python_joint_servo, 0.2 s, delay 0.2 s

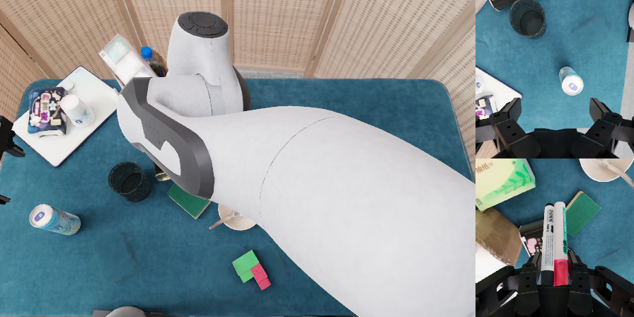R joints 50 9 -14 -121 24 131 64, 436 132 210, -11 25 -96, -99 -5 11, 33. L joints 11 -35 17 -151 12 116 64, 310 428 290, -2 1 -100, -100 -1 2, 85. Camera 152 -12 847, 36 2 -93, 5 -100 0
right.servo_j([0.879, 0.166, -0.248, -2.113, 0.417, 2.285, 1.114])
right.gripper.move(0.033)
left.servo_j([0.196, -0.604, 0.288, -2.631, 0.201, 2.019, 1.119])
left.gripper.move(0.085)

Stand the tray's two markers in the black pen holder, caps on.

right.servo_j([0.891, 0.210, -0.175, -2.050, 0.518, 2.308, 0.979])
right.gripper.move(0.000)
left.servo_j([0.195, -0.604, 0.288, -2.631, 0.201, 2.019, 1.119])
